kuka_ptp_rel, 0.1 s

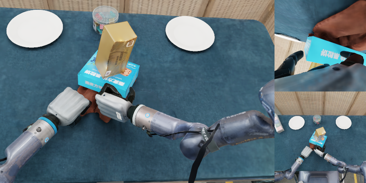R joints 52 -102 9 -73 -86 41 -109, 433 -15 66, 87 -17 -46, 6 97 -24, 83, tips 1 82 134, -7 150 145, -15 78 92, -30 79 75, -45 80 65. L joints -35 -105 -6 -75 79 60 36, 374 95 6, 15 -30 -94, 81 -51 29, 7, tips -6 98 108, 12 109 139, 15 82 86, 30 78 74, 46 79 67. Camera -10 7 733, 55 -11 -83, -3 -99 10

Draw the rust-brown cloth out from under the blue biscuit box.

R: PTP_REL {A1 0.01, A2 -0.16, A3 -0.10, A4 0.36, A5 -0.17, A6 0.08, A7 0.22}
R: GRIP(80.8)
L: PTP_REL {A1 0.78, A2 0.29, A3 0.59, A4 -0.64, A5 0.51, A6 0.60, A7 0.19}
L: GRIP(0.0)
